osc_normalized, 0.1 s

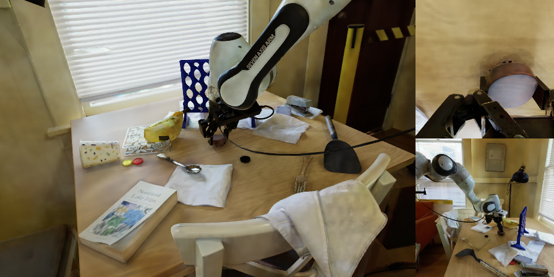R 719 168 19, 23 -7 -97, 30 95 0, 55. Camera 161 717 451, 65 -59 -48, -70 -71 -7

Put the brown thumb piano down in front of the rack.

[0.000, 0.000, 0.000, 0.000, 0.000, 0.000, 0.66]
